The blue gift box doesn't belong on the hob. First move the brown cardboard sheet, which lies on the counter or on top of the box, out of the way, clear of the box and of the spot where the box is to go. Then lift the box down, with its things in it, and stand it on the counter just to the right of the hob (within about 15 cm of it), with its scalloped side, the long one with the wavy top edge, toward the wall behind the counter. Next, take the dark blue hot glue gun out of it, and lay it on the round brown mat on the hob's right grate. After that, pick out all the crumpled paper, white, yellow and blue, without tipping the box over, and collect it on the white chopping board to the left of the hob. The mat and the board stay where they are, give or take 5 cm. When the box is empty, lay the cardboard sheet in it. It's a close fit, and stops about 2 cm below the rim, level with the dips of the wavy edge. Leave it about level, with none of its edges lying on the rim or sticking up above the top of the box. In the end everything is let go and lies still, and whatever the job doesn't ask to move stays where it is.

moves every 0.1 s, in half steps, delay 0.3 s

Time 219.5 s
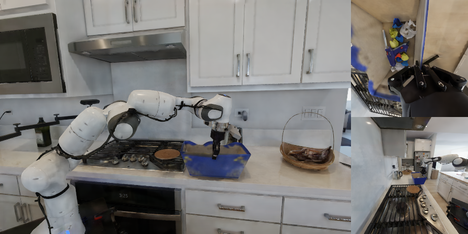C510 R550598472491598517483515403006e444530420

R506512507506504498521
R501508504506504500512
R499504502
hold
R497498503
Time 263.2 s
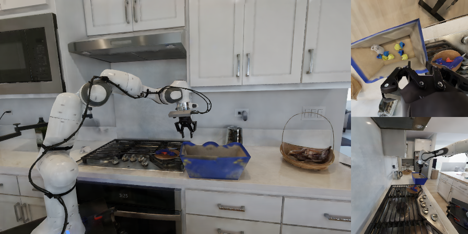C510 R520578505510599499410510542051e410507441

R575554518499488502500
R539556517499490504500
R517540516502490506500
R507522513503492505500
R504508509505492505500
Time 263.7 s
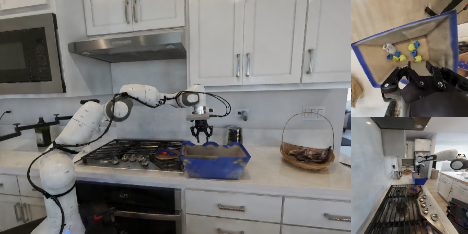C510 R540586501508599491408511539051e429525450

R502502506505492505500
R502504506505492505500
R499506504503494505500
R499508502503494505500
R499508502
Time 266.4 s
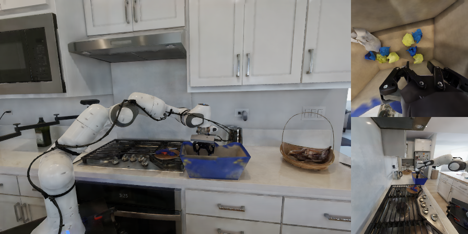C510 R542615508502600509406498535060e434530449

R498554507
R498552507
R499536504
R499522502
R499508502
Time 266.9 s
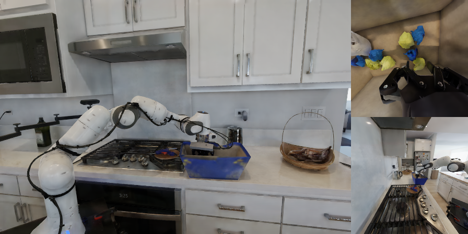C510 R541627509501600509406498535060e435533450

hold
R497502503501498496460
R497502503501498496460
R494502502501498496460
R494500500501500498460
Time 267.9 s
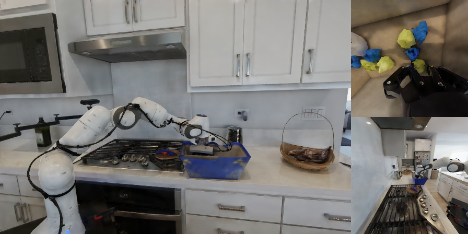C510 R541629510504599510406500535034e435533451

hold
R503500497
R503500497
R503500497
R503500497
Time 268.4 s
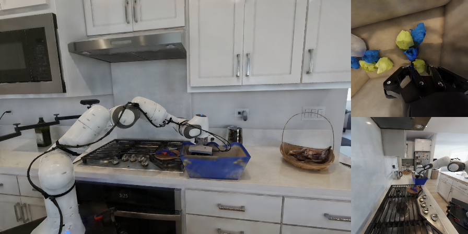C510 R540629510504599510406500535034e434532450

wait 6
R500480500
R499460498
R500426494
R502398491
R505358486
R509332481
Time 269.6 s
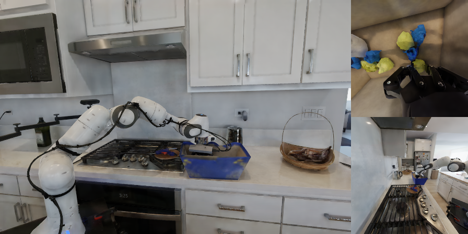C510 R540628509504599509406500535034e434532450

R513316478
R516310475
R509332479
R504354482
R478394495499500498490
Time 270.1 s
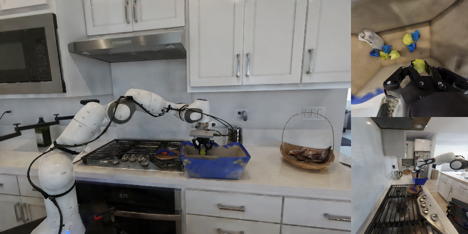C510 R541602507503599510406500534034e431526447

R454424508499498496490
R409458524498494494490
R366482533498490492490
R329496543499486490490
R304504541501484489490
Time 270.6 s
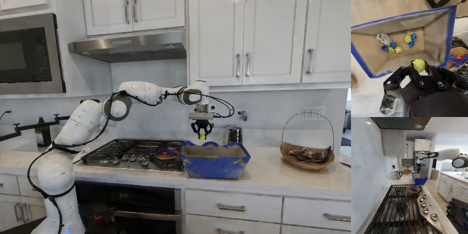C510 R538579505504599511405500532034e428521444

R290508536501484489490
R288510529501484487490
R292512526503484487490
R296514527503484487490
R300516527505484488490
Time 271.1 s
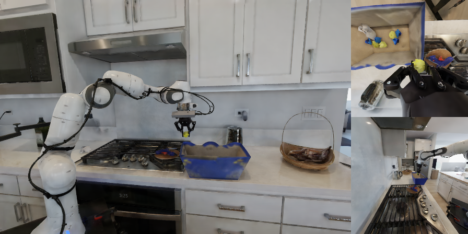C510 R507578517506599510402504520034e408505438

R305516528506482490490
R309518529506482492490
R314518530506480492490
R318518533509480494490
R319520537509480494490
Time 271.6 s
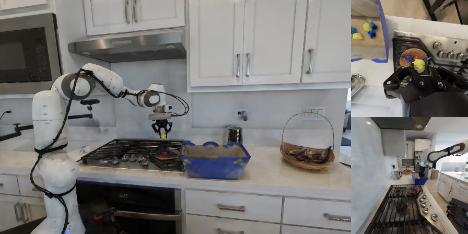C510 R474581524507599512401506508034e391496428

R320520539509480496490
R319518541510482497490
R319518543510482497490
R319516543510482499490
R320516545510480499490
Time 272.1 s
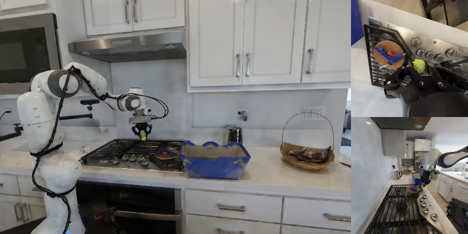C510 R436587533506599514401507491034e380494420

R320516545512480499490
R320516545512482499490
R320518545511482501490
R320516545516482506490
R318516548521482511490
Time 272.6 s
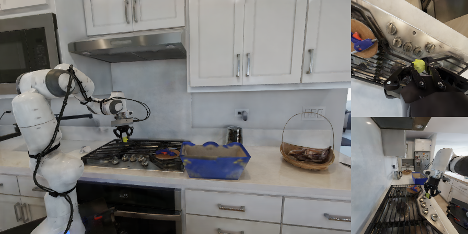C510 R406591540503598517403507477034e374494417

R319518550524482514490
R319522550525484516490
R319522550525482518490
R317522550525482518490
R317522550527482518490
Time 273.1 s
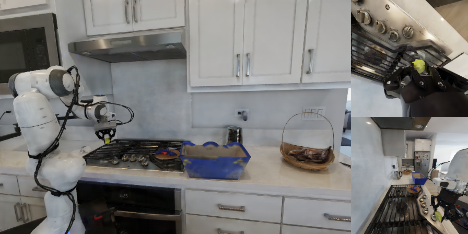C510 R368595548494596527407505463034e371494419

R315522551527480518490
R315522551526478520490
R313520551526478520490
R312518555526478520490
R309516560526478520490
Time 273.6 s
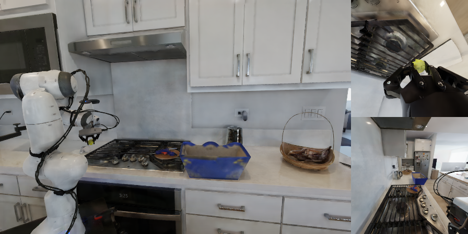C510 R337598554482591538412502453034e370495425

R311522568526476522490
R315528573526476522490
R338546586521484517490
R358560597514490513490
R386570602510496508490
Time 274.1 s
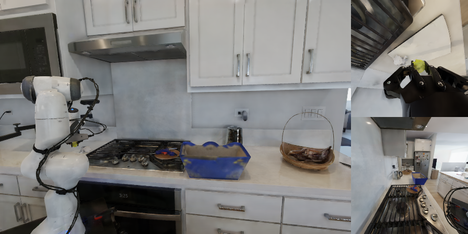C510 R303603560466582547419500441034e367499440

R407574603508500506490
R434570586505502505490
R452562568505502505490
R468550550505502505490
R476540535505504505490
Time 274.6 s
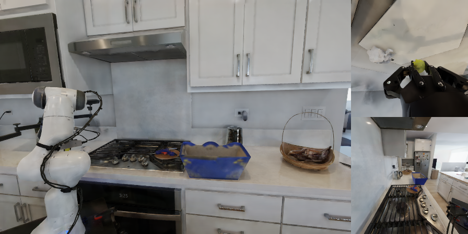C510 R281617572460578548423500436034e359511460

R482520527505504505490
R483502521507502504490
R484490519507502504490
R486486516505502505490
R487486514505502505490
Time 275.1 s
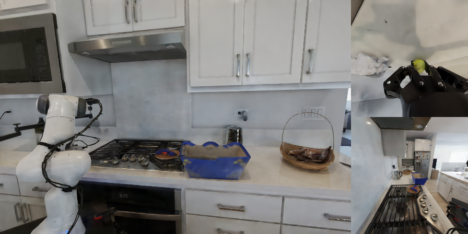C510 R279627577460578548423500436034e355519468

R487488514505502505490
R488490511
R489494507
R493498504
hold
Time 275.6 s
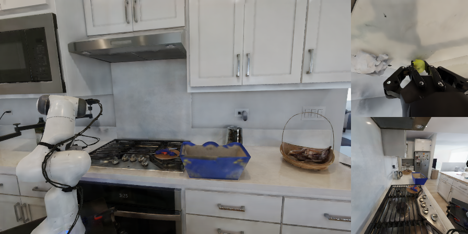C510 R278626578459576550423500436034e355520469

hold
hold
hold
hold
R504500499500500500518
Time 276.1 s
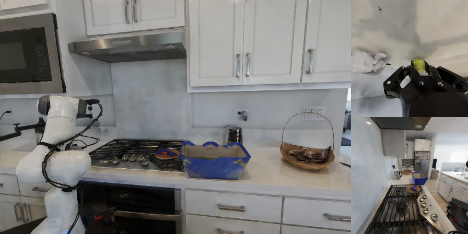C510 R277625579458575551423500437034e355520469

R504500499500500500518
R503500497499500498518
R501500498499500498511
hold
hold
hold
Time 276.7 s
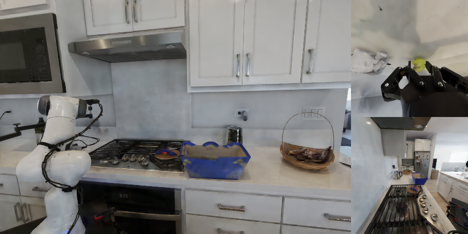C510 R277625579458575551422500437051e355520469

hold
hold
hold
hold
R502496499
R512478489
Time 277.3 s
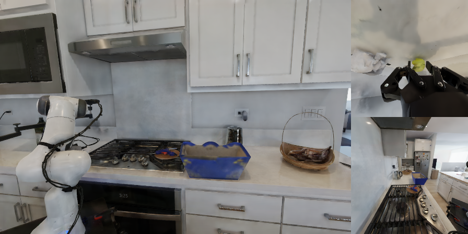C510 R277626579459576551423500437052e355520469

R519462478
R540430454
R561404432
R598402415491504496500
R627408403487510491500
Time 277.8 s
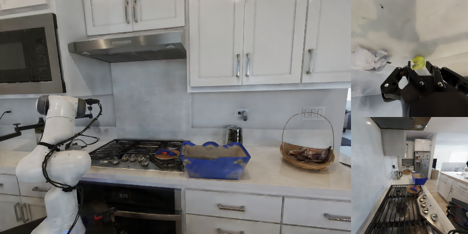C510 R278622579459575552422501437052e356517466

R661428396482516486500
R676444392479520485500
R685454392478522485500
R687456393479524485500
R686458396479522483500
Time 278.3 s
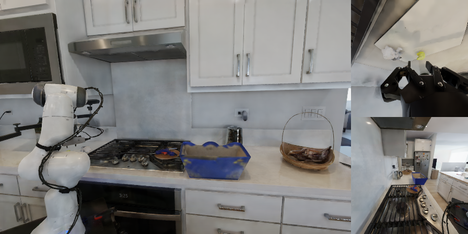C510 R295606570463578551419500441052e365505451

R682458397481522482500
R683458400481522482500
R681458403481524484500
R680460407481524484500
R681462411481524482500
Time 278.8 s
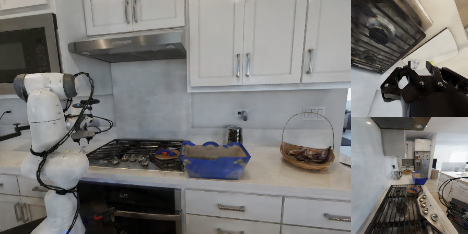C510 R329598555478587544411501454052e369495426

R680466416481522482500
R680470422481522482500
R679472426484524486500
R679474433487526489500
R678478437490528492500
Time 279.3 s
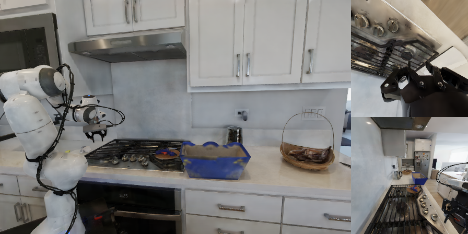C510 R366589540494594534405505470052e368494405

R678480439492528494500
R677482443492526494500
R678484445493526496500
R677486451493524496500
R679484457493524496500
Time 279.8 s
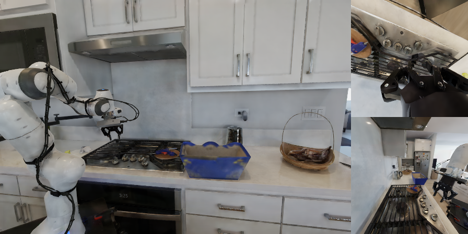C510 R398584530504596529401507488052e367495398

R681484465493524496500
R684486470493522498500
R686488476491522498500
R690490477491522498500
R691492481489522499500
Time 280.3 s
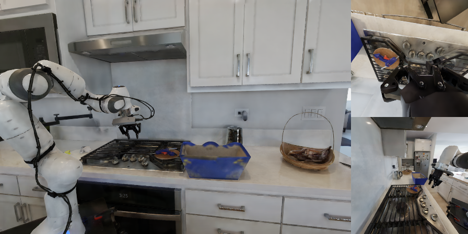C510 R432580519511596526401509510052e368495399

R694496482489522499500
R695498486488522501500
R697502488486522502500
R700506491480520503500
R703510492476518504500
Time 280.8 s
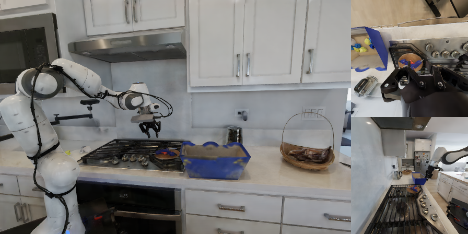C510 R466577510517596521405511529052e376494409

R704514496473516507500
R707518500473516507500
R710520503473516509500
R712524504473516509500
R700528506475516509500
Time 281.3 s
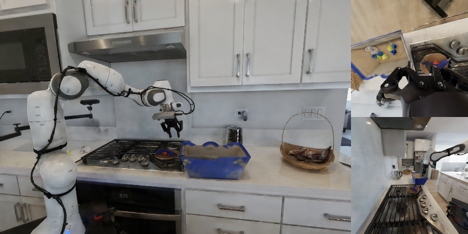C510 R500576503518598508411513543052e394497424

R688530509475514507500
R658538519482508503500
R636536530491504496500
R601524538498500492500
R559534528
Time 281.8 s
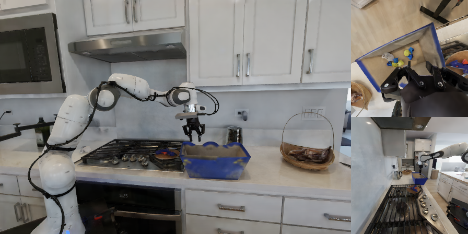C510 R530583496510599489416514552052e418512442

R532534519
R518530514
R513520509
R510516508
R508514506
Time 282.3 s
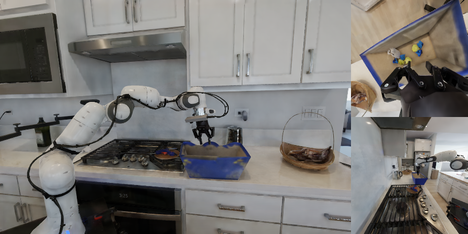C510 R544587499513598485418519554052e430526449

R506516507
R504514507
R502508508
R499502504
R499498502
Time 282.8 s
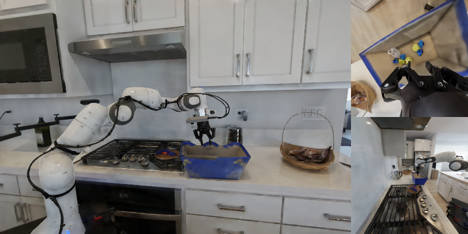C510 R545589499513598485418519554052e432529450

R498496501
R496496501
R496498499
R496500499
hold
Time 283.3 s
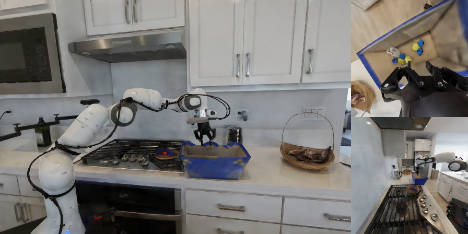C510 R545590500512598486417518553052e433530450

hold
hold
hold
hold
hold
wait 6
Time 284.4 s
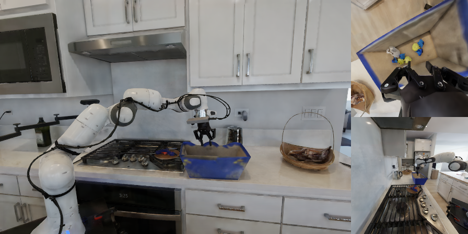C510 R545590500512598485417518553052e433530450

hold
R503502503
R503502503
R503502503
R498502501499488504500
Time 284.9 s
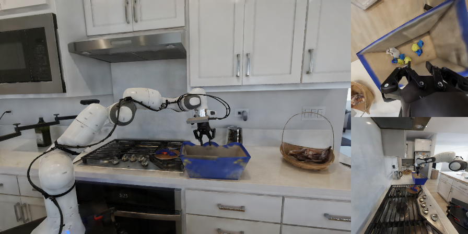C510 R545590500512598486417517553052e432529450

R495502497501478510500
R490510494500468516500
R487516489499462521500
R491548490498472517500
R498578492499484511500
R501612498499494504500
R504634501
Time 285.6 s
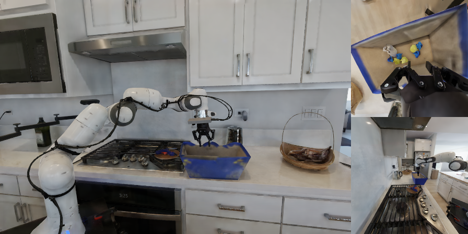C510 R542591499507599487409512539052e433529449

R504628501
R504612499
R506588498
R508572498
R510564497
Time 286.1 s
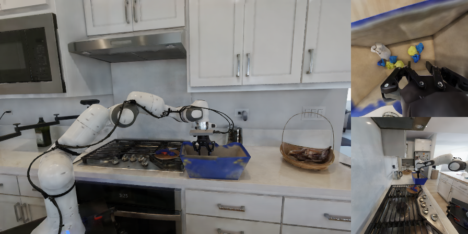C510 R541611498504599487406508534052e434531449

R511562495
R513558495
R513554495
R514538496
R512522499
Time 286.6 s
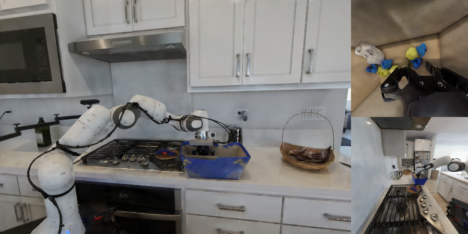C510 R541624498504599487406508534052e435532450

R513512503
R513506503
R513504503501502498460
R511506503501502498460
R511506501500502500460
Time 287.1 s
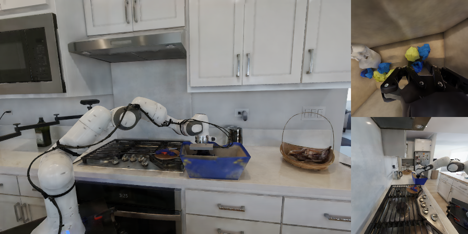C510 R541629497504599487406508534052e436534450

R509506502500502500462
R509504502500502500463
R507504502498502499463
R504504501498502499463
R502504499
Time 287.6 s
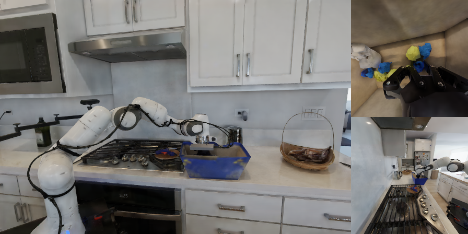C510 R542629497504599488406508534037e436534449

R499504498
R499504498
R499504498
R498504499
R497504497
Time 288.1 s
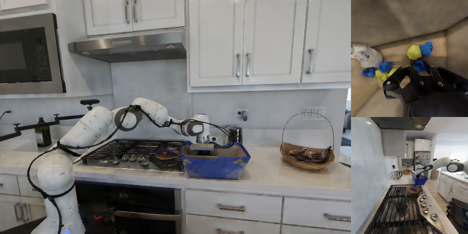C510 R543629497505599488407509535037e437535450

R497504497
R497504497
R497504497
R497504497
R497504497
R497504497
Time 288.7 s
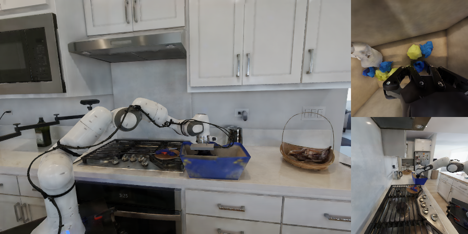C510 R543629498505599488407509535037e437535450

R496484499
R494462502
R495430503
R493398506
R491356504
R488324501
R487300497
R487292497
R480314501
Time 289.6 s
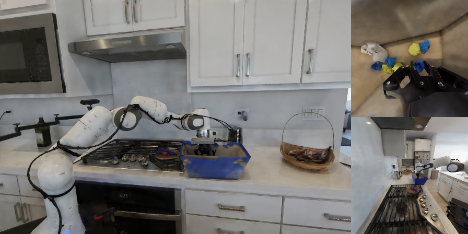C510 R544618499505599487407509535037e436534449

R475342507
R452386521502496501490
R432420534506496500490
R392456555511498501490
R352478568513500501490
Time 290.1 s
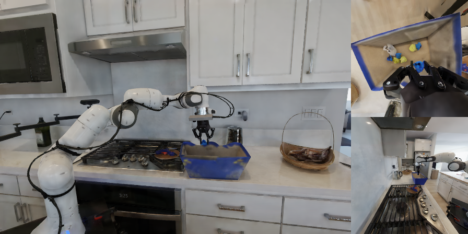C510 R541585499505599487407509537037e434531449

R321490576516502500490
R298498574519502501490
R287502564519504501490
R283506555521504503490
R285512546521504503490
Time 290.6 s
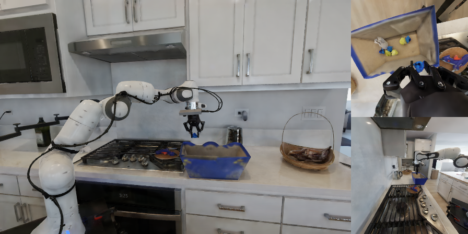C510 R526579514507600493408509537037e424520448

R287516541521504501490
R288520537517496502490
R290522534513490503490
R293524529511484501490
R297526528509482502490
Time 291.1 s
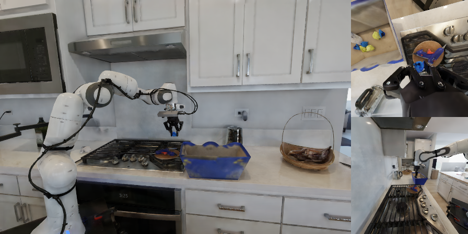C510 R493581531507600503408505539037e406505442

R300528526509480502490
R302528525509480502490
R306528524509480502490
R310528523509480502490
R312526522507480502490
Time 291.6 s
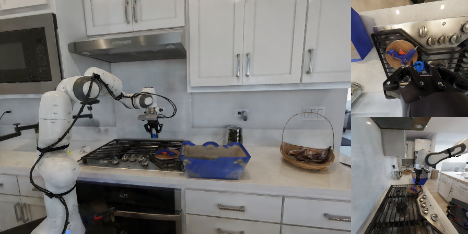C510 R457587543506600508404503528037e393499436

R311526521507480502490
R312524518507480502490
R312524518507480502490
R313520514509480502490
R317520511511478503490
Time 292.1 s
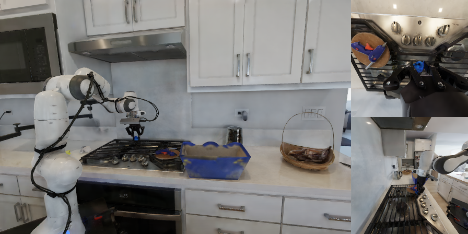C510 R422593553504599511401502514037e385497435

R318518508518472506490
R319518504523468508490
R320516500525464510490
R322512493527458509490
R323510488527456507490
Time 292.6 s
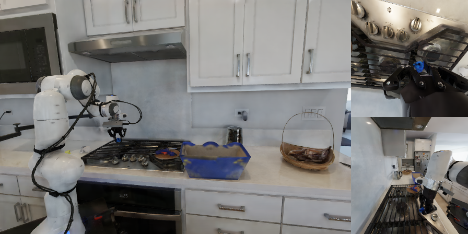C510 R386597561500599517400500498037e380497436

R327508485529456507490
R327506485529456507490
R329508485529454507490
R330510489529454507490
R331514493531454508490
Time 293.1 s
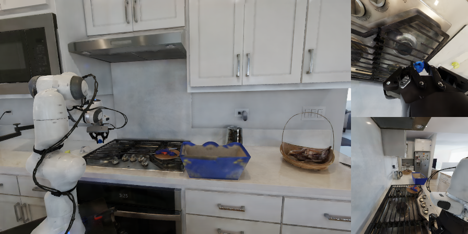C510 R349600565487594531404495473037e375497436

R335524502531454508490
R340534511531452508490
R368556526522466505490
R390570545513480503490
R423586560508490500490
